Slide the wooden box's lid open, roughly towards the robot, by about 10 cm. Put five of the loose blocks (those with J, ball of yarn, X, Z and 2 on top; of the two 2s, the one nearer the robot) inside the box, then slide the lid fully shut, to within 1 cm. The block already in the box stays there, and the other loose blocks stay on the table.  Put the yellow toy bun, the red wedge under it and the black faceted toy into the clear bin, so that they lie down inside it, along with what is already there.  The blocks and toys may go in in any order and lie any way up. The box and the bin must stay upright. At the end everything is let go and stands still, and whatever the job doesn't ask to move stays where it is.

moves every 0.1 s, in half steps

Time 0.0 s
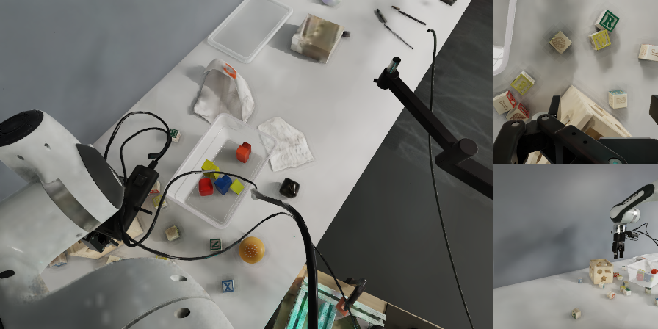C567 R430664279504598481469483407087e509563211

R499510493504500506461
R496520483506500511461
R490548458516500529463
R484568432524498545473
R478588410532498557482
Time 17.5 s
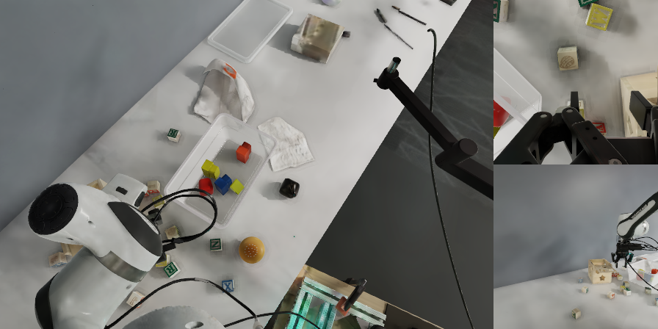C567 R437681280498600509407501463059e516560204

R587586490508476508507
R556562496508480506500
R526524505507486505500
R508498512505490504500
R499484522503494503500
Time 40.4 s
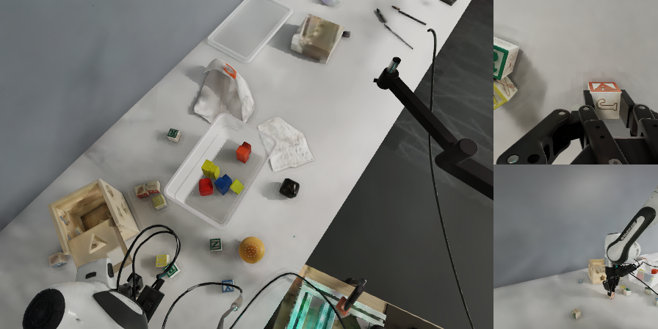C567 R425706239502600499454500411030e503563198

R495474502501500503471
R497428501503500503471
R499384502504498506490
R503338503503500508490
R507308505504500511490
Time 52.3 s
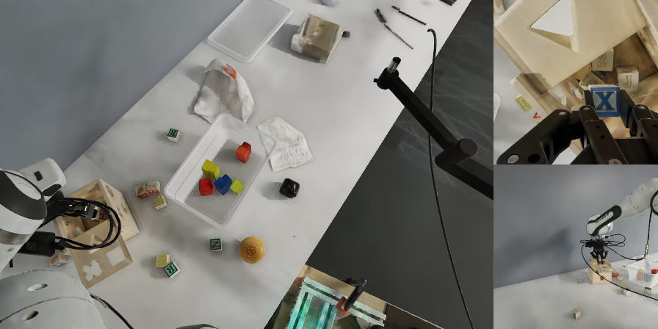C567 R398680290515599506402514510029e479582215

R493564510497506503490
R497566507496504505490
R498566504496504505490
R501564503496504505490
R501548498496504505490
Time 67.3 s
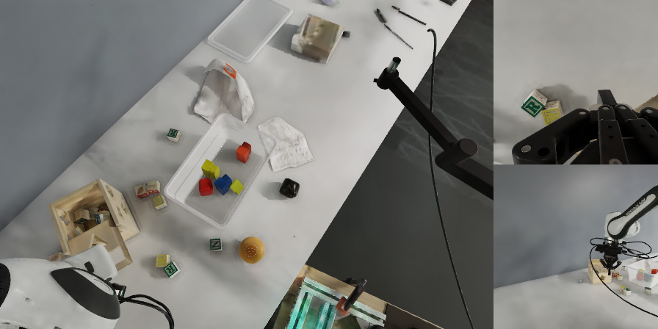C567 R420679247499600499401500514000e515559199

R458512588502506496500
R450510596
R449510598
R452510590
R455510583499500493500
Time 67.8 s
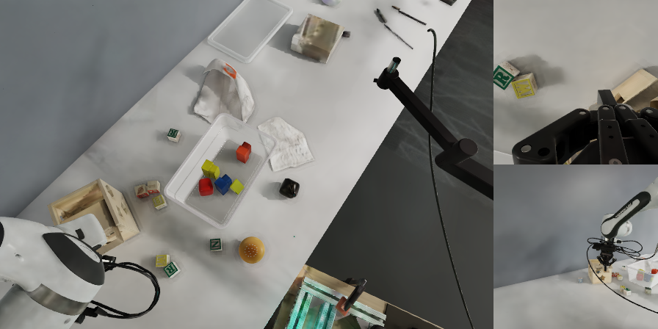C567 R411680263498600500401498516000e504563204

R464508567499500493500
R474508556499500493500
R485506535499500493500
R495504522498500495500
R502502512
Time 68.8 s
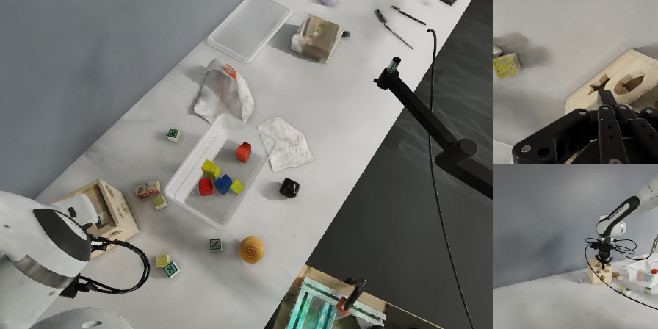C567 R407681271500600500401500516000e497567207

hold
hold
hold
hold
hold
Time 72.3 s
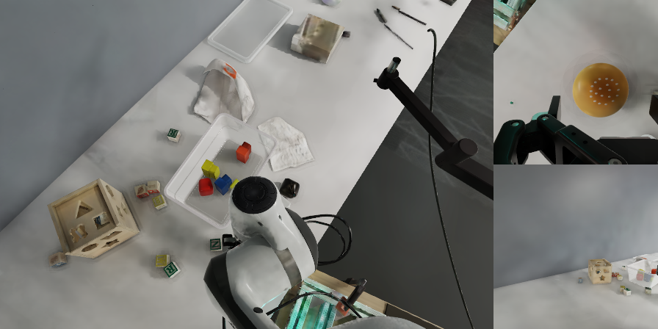C567 R503691269501599486401500490087e549558192

R500502504
R500504504
R501504503
R501504503
R501504503
R501504503
R498522506
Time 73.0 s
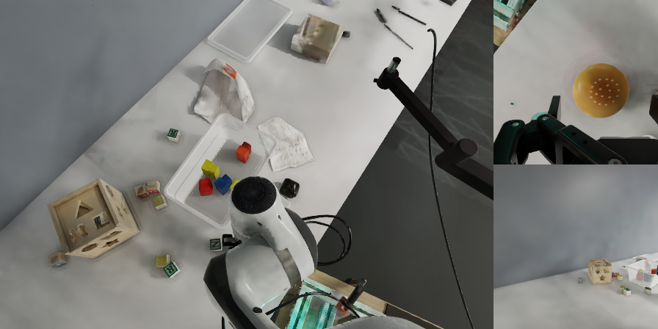C567 R503691269501599486400500491087e548558192

R494542508
R492564508
R491580501
R493580495
R496574494
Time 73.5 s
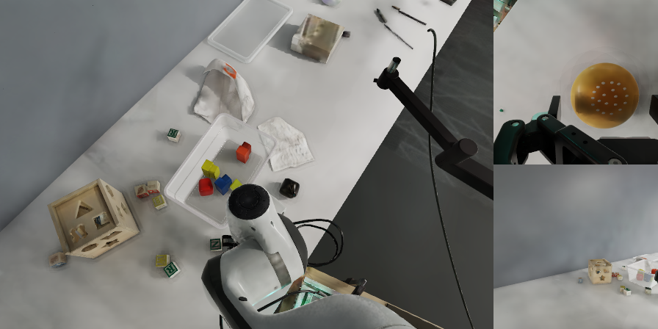C567 R502702270503599488400502492087e540558199

R497550497
R496528498
R496512500496498505460
R494504499498498506460
R493500501498498506460
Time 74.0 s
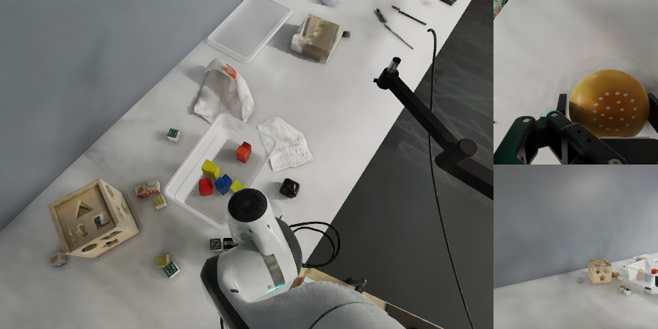C567 R503707269504599486400503492074e535558203

R495500502498498506460
R495484502498498504460
R497468503499498502460
R503424512505504504460
R512384518508508508490
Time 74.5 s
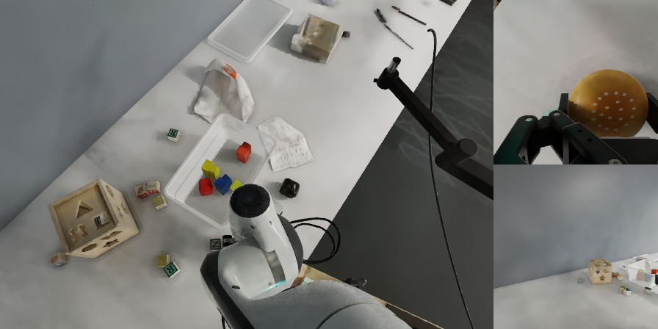C567 R502704272501599487400500491073e537558202

R524352545513518510490
R536332568519528512490
R531346600521538511490
R521366622522544505490
R496408640520548498490
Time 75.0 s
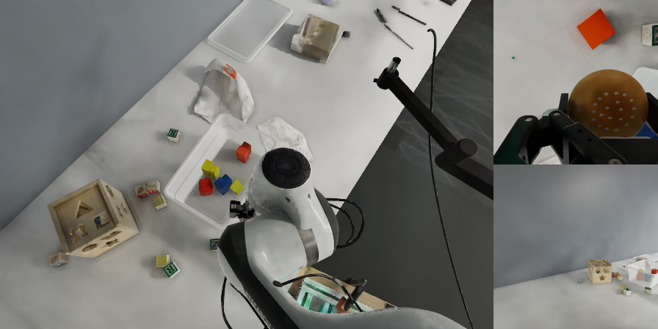C567 R505679290490599501401490508073e549559192

R474444652517552490490
R453482660514558482490
R434510672512560477490
R426532671512560472490
R425542668513560471490
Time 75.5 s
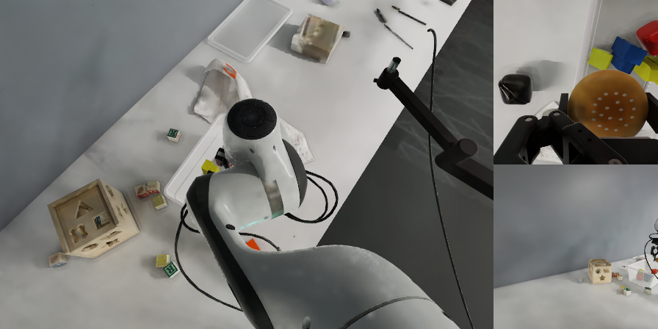C567 R496673316498599513408493539073e533559204

R441540636509548473490
R457532605507536479490
R478520567504524486490
R493506536501516492490
R501498513500512496490
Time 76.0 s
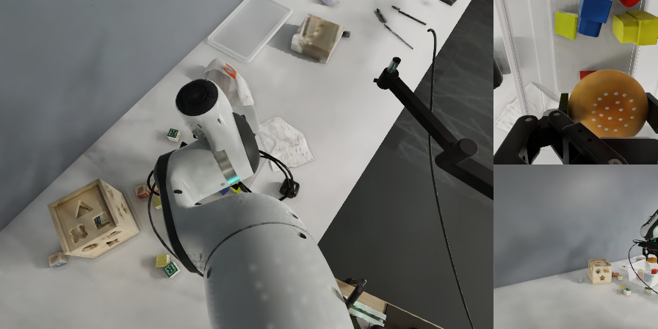C567 R489678333511598518415499553073e514564218

R504496502498510499490
R506496496496508498490
R505498493496508498490
R507498494496506498490
R503500497
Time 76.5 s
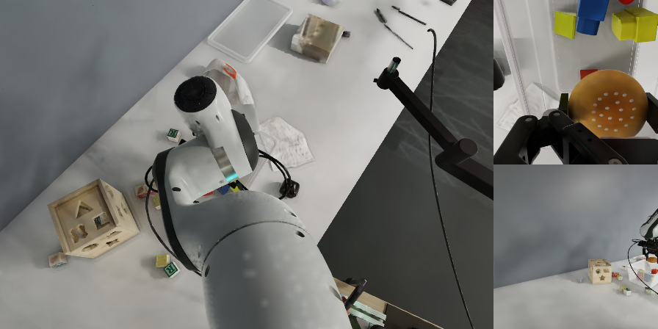C567 R489677333511598517417500556073e514564218

hold
hold
hold
hold
hold
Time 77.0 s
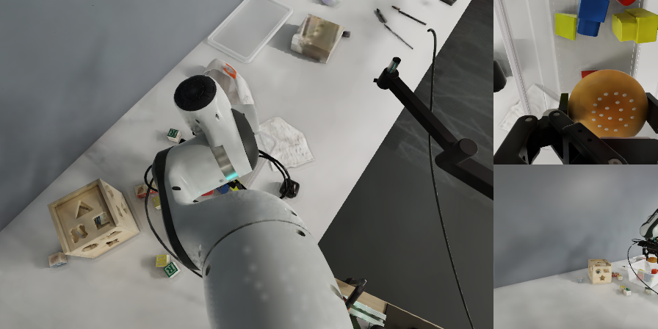C567 R489677332511598516417500556073e514565219

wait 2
R502516501
R501532503497500501490
R498560504492500503490
R494586504489500504490
R492592509491498505490
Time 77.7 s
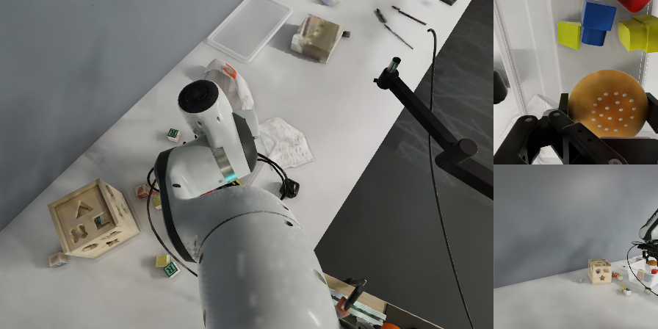C567 R489685331512599511418503558073e512567221

R492590514493496506490
R492580518498494506490
R492570518500494504490
R495564517503494503490
R494560515505496504490
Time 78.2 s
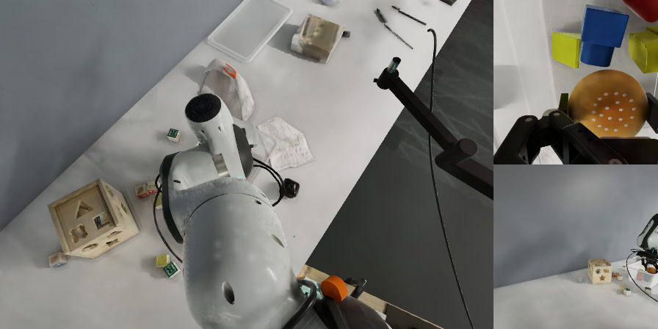C567 R489699331512599508418505557073e506572228

R494556513505496504490
R496550514504496506490
R497536512504494506514
R499522513505494504510
R499510513505496504510
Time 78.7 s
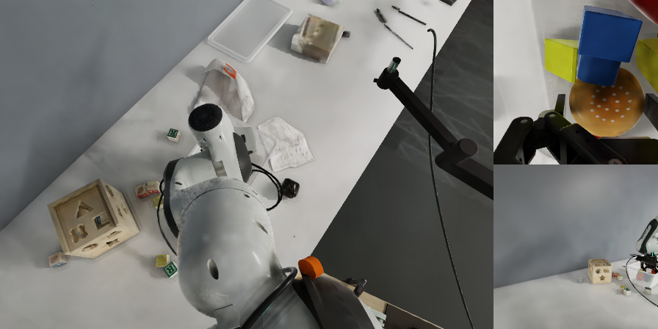C567 R489707332511599508418505557081e503575231

R497502512505496504500
R496484509504496506500
R496468509504496506500
R497442507502496505500
R501418503502496505500
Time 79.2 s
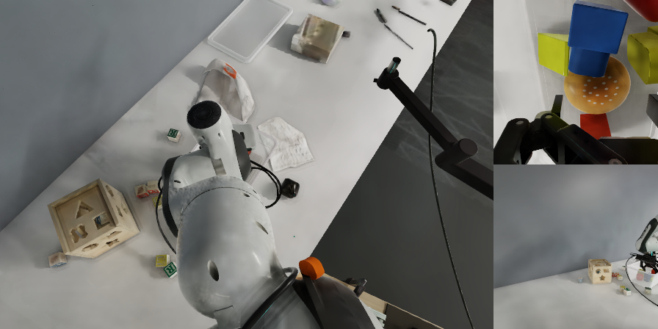C567 R488704334511599509418503557083e504575231

R503398497503496503500
R508386492503494503500
R518370479507490505504
R526356470509486508500
R565368445512484512500
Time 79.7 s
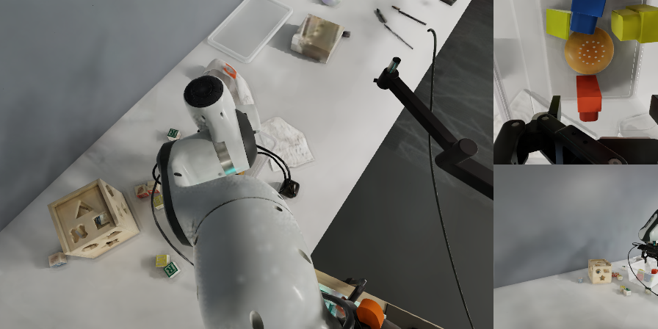C567 R490683336509599514416500554087e512568223

R600384419512482512500
R637430396508480512500
R651466382504478511500
R648518383501478509500
R640554393499478506500
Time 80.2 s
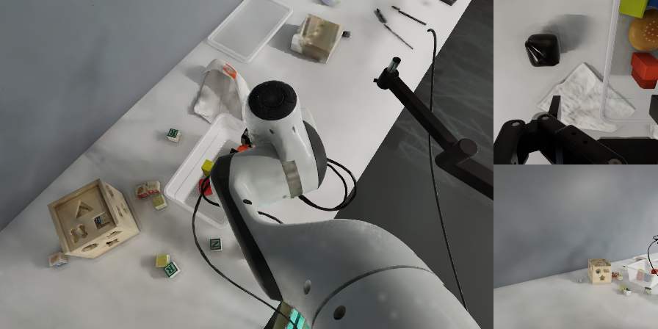C567 R517672324507598517413498548087e532559207

R606596411494480504500
R577622428493482501500
R542612453494484499500
R521594472496488498500
R507560490500492500500
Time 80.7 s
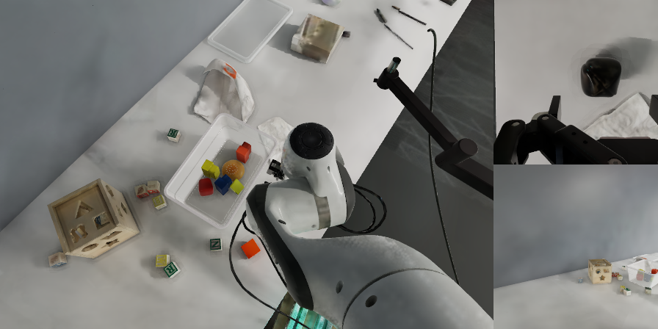C567 R532689312508599511409502542087e534559207

R501534498501494503500
R497516501503494503500
R495508502504494506500
R495504502504496506500
R495504502504496506500
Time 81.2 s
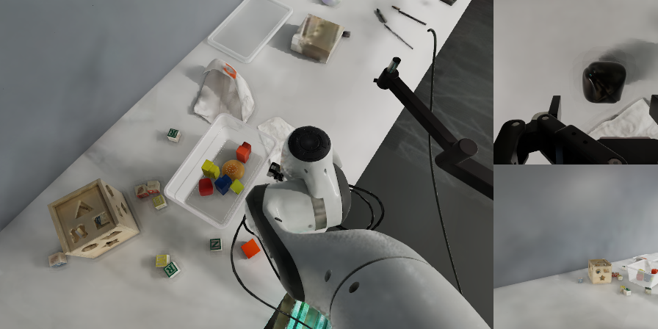C567 R532692312508599511409503541087e532559209

R498506499503496503500
R497506497
R495506496
R494502498
R496500498
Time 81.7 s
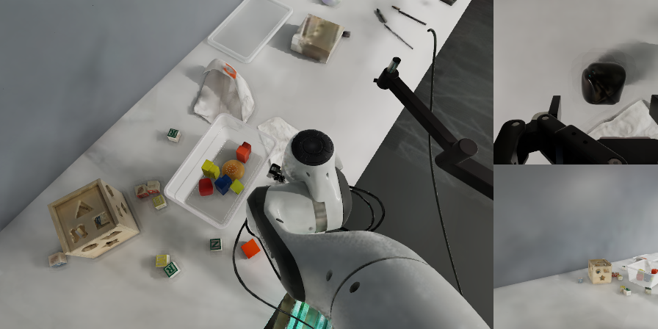C567 R532692312506599512408501540087e533559209

hold
hold
hold
R498518506500492500487
R495540511500482500487
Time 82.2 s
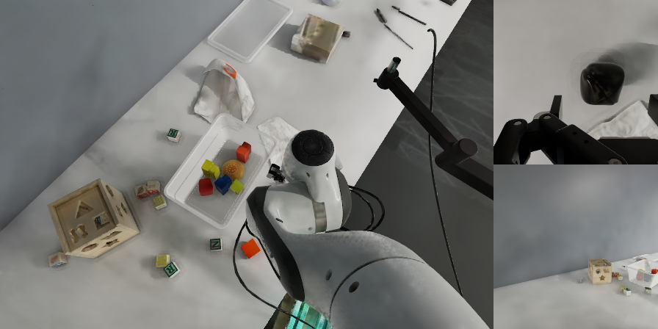C567 R531693312505599513408500538080e532560210

R498562514500478500489
R503580519499480497500
R505582518500486496500
R504576517498492495500
R504554515498496495500
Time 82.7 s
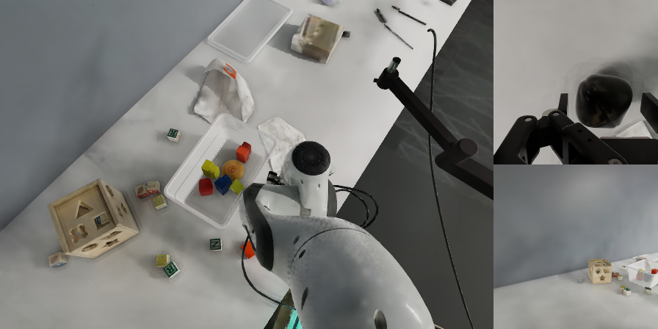C567 R530705313503599513404499529074e524563218

R507532514
R506516516499498497460
R504506515500498500460
R502502512500500500460
R502502510500500500460
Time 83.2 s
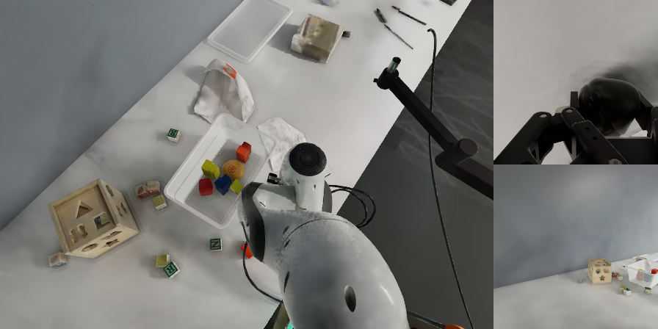C567 R531707314504599513404501528055e521564221

R499486506500500500460
R499468506500500500460
R491422492497498501460
R482376475
R450344448490496502490
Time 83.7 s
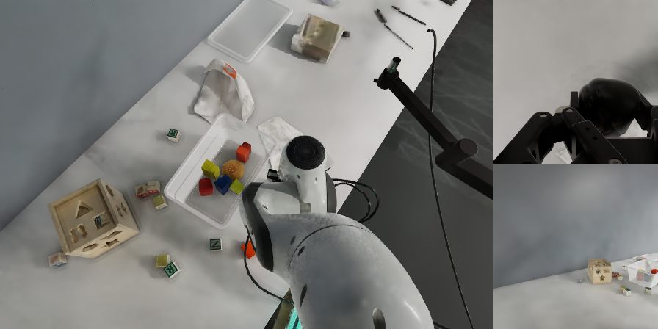C567 R531700315507599513403503525055e525562217

R421326427487496505490
R387338419480494502490
R365356420474492495490
R345390435467490486490
R334422455462488477490
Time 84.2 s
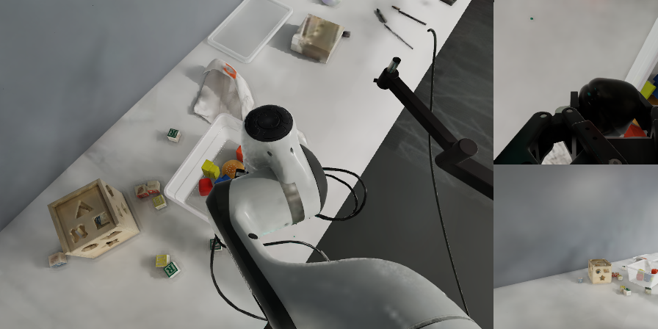C567 R507673302505600499401505516055e537558201

R334460476458490471490
R336488492456490466490
R373508511462494466490
R406518521471498470490
R451516522481500479490
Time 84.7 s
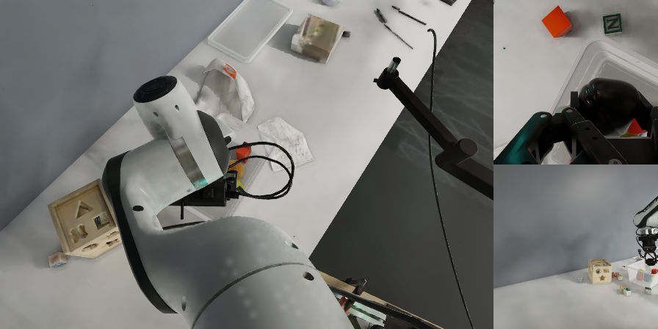C567 R480671299518596479402520505055e518561212

R484504517488504486490
R502492510493504491490
R509484504494504493490
R511484500495504496490
R511486500495504496490
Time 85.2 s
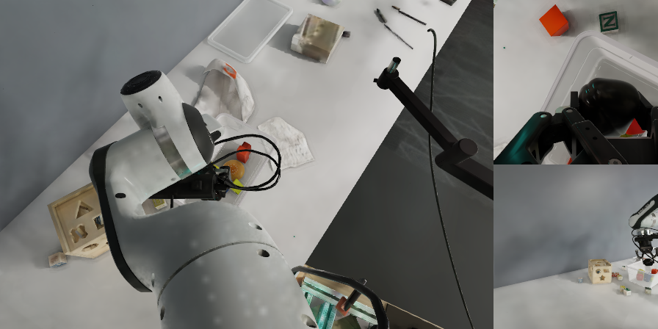C567 R478671300522595476403524505055e512564216

R508492501
R504498502
hold
R500504500
R500504500
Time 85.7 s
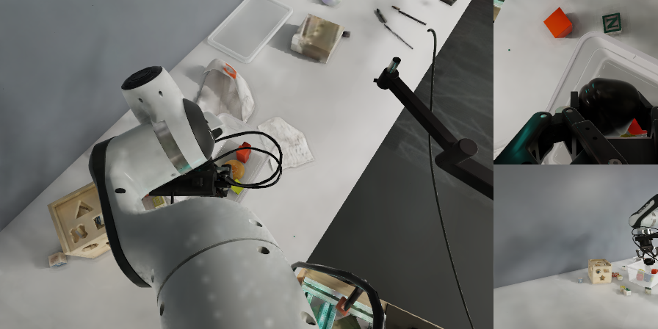C567 R479671300523594474403525506055e511565216

hold
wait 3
R498514499
R499532497
R501562498
R500588500
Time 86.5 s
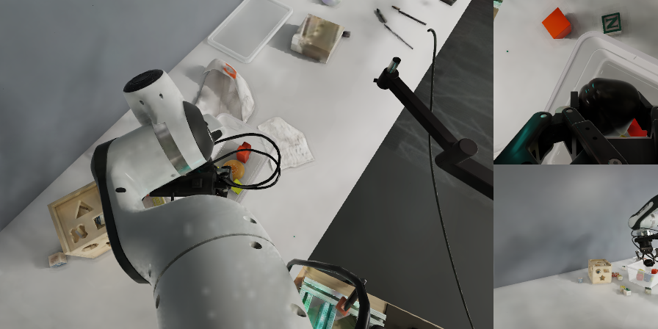C567 R479674300523594473404526506055e510566218

R502600501
R502600501
R500590500
R497578501503496503490
R497570501505494504490
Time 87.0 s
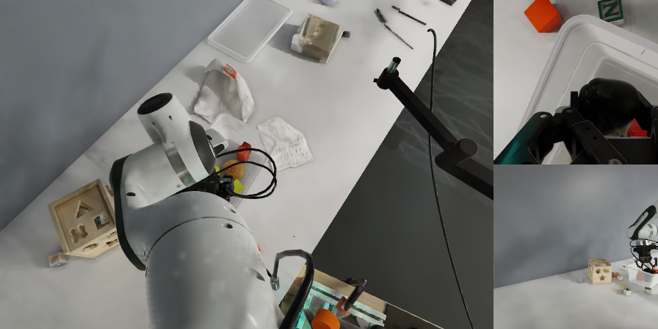C567 R479690300524593473404527507055e504569222

R498568499505494504490
R498562499502496505490
R499558497502496505490
R498544499502496505514
R498530499502494505510
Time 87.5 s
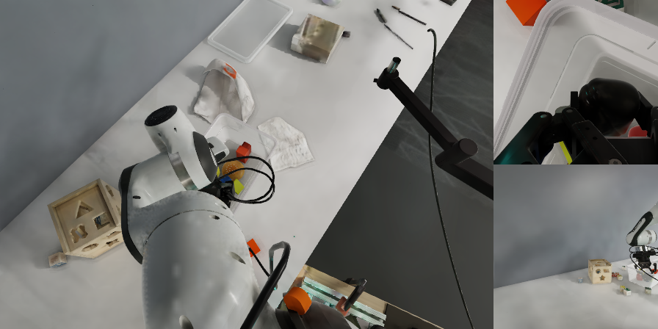C567 R479699300524593473404527507057e501572225

R498518499502494505510
R496510498504494506500
R496490498504496506500
R496474498502496505500
R497444497502496505500
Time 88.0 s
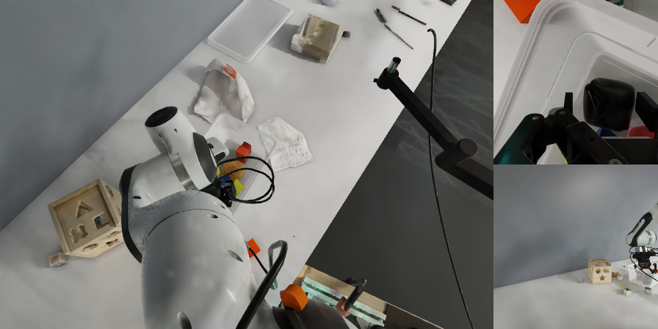C567 R479700301524593473404527507065e501572225

R500416496502496505500
R501400492502492505500
R508394492504488506500
R518384473510468517505
R529378454514448528505
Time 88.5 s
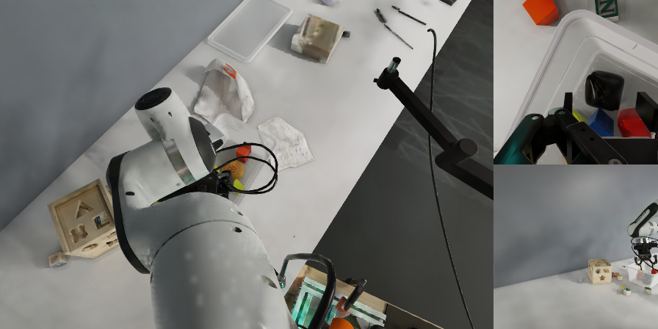C567 R478683302521595477402522501068e510567218

R556396405517430536505
R576420359519422541500
R592482333516422538500
R599532321512426533500
R588588346504438526500
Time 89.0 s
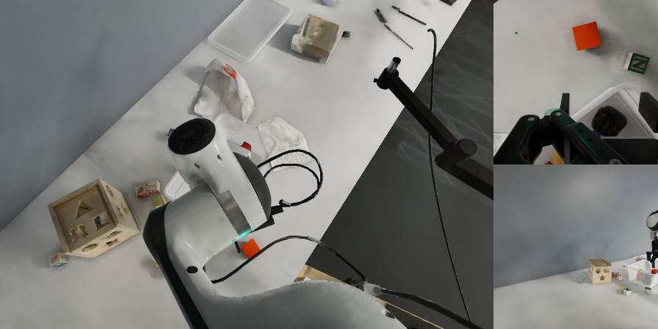C567 R493674283511599488408506462071e537557198

R575622378499450517500
R547616420498464510500
R529596454498476504500
R511558479501484503500
R502532494504488502500
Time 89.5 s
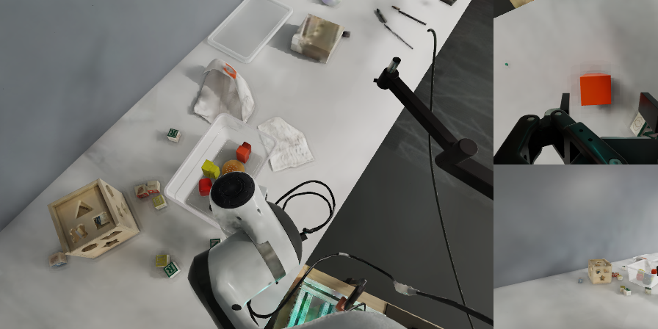C567 R501690270509598485414500449071e544557193

R499516502506490502500
R497510501507490503500
R497508501507490503500
R498508499506492502500
R499508497504494502500
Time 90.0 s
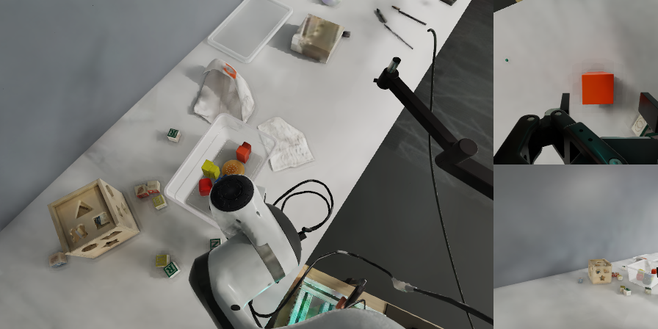C567 R501692271509599487415501447071e543557194

R500504496
hold
hold
R499496497
R498496499
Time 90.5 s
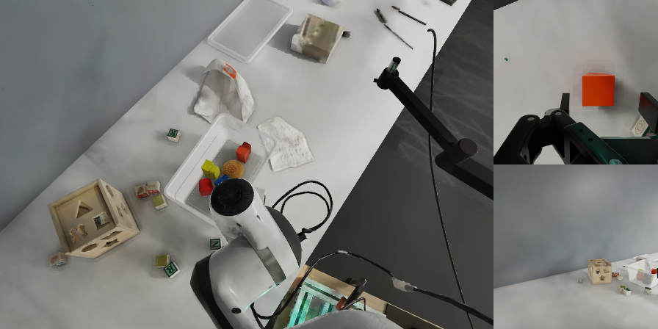C567 R501693270509599488416501446071e543557194

R498496499
R499496497
hold
hold
hold
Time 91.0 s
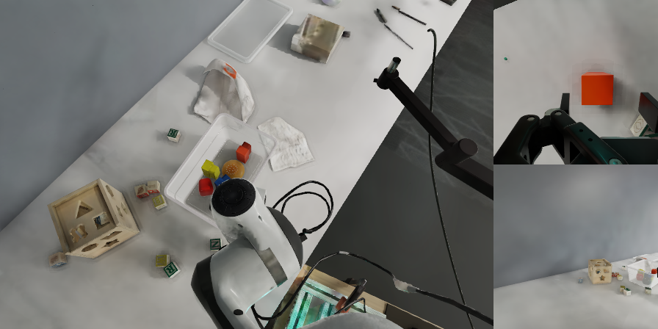C567 R501692270508599488416501446071e544557194

hold
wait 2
R498520504
R499540508
R500564511500502500500
R501584513
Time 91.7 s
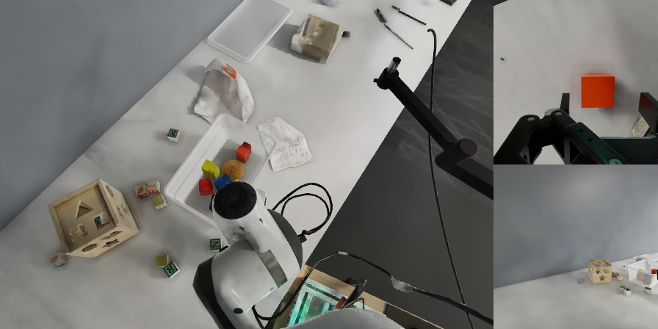C567 R501696270508599489416500446071e542557195

R502586510
R501582507
R501562507499502497460
R499542508498502499460
R499526508500502500460
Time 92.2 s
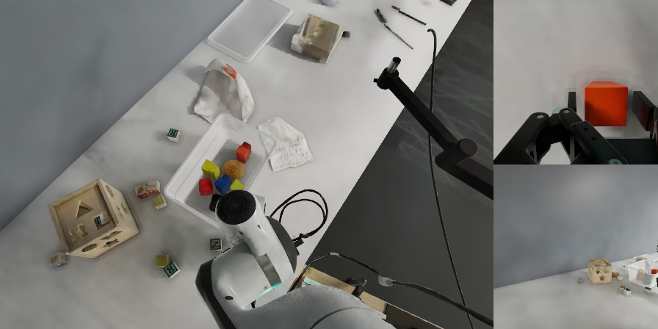C567 R502706270509599488416501446054e534558202

R496516509500502500460
R496512509499502502460
R496510509499502502460
R496494509499502502460
R495478511500502500460
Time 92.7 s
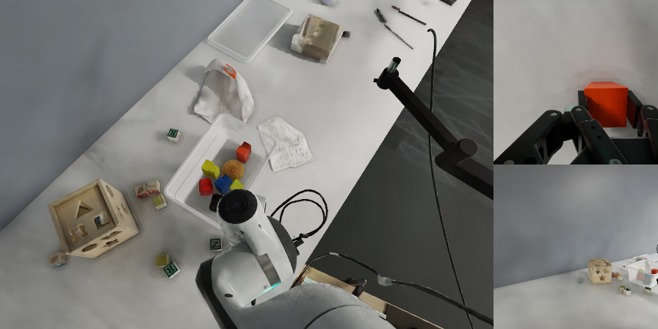C567 R502706270508599488416500446041e534558202

R495432515503496499490
R496388520503490497490
R499344537505482498490
R504318552507480499490
R508326586510478498490
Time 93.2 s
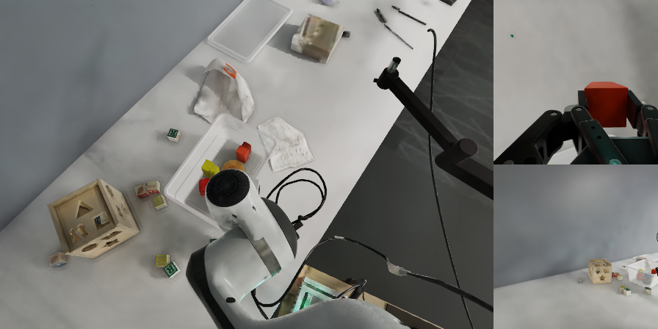C567 R499688277508599491421501439041e541557196

R512346614510476498490
R502388642511476494490
R491426662510476491490
R475462674509476489490
R459488681507476488490
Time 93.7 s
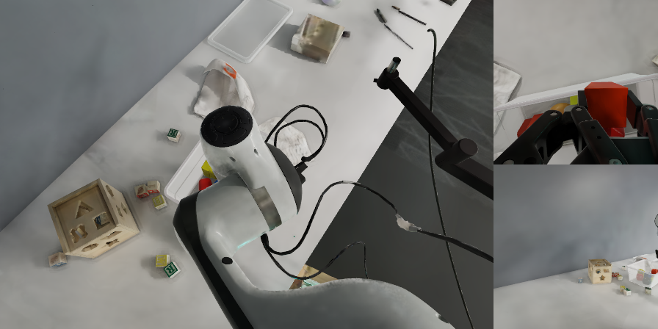C567 R497667302506600502431506428041e538558199

R443508689509474489490
R433518695514472488490
R431524690517470490490
R433524685519470491490
R449522648514478493490
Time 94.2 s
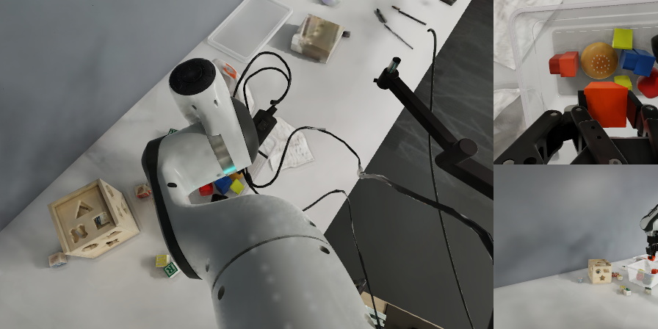C567 R485669332508599514445516418041e517563216

R466518614509484493490
R484514573504490495490
R492508544
R495504526
R495502515
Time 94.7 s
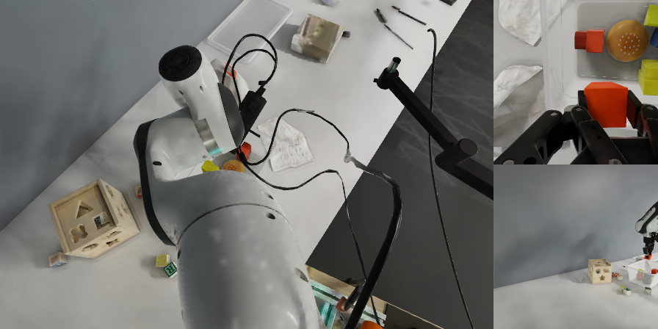C567 R483670343510598518451520415041e509568223

R496504509
R497506507
R498506504
R499504502
hold
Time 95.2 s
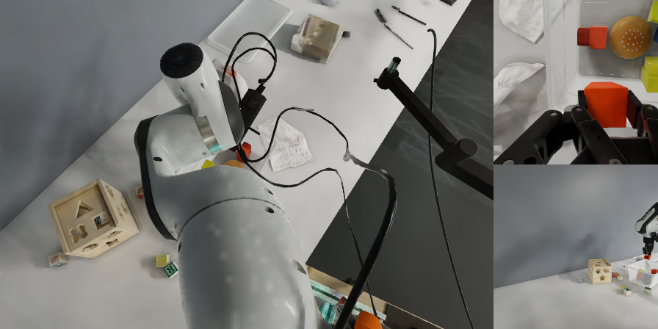C567 R482671345509598518451520415041e509569224

hold
R500498496
R502498494
R502498494
R502498496
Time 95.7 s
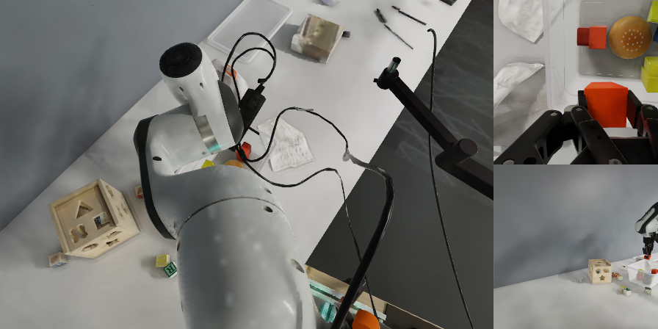C567 R482671345509598517451520415041e508569224

R502498496
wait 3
R501514498499502502490
R503532499497502501490
R504562500493502501490
R506590502491500501490
